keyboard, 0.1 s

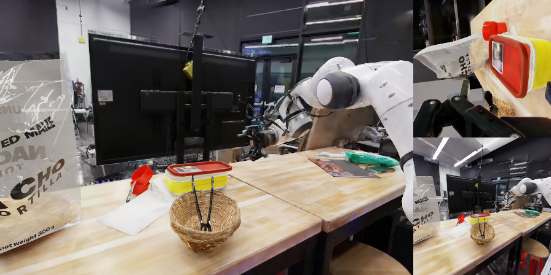R 144 205 943, -87 20 -45, 20 98 4, 88. Camera 345, 1 18 98, 100 -4 0

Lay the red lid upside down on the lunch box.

esc
